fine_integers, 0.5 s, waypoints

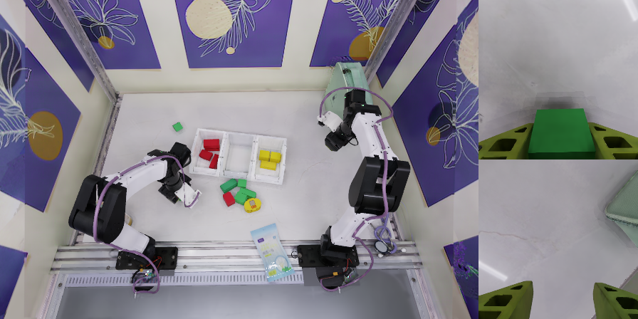R 381 -372 135, 29 -5 -96, 63 -75 23, 40. L 220 214 33, -1 0 -100, -80 60 1, 31. Camera -164 -11 946, 50 0 -86, -1 -100 -1
38143,-37160,13498,27795,10451,3815,4041,22037,21388,3318,13951,-28045,-76,3093

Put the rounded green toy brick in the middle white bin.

38157,-37153,13524,27786,10450,3843,4044,32589,6606,14035,19617,-26412,5947,1792
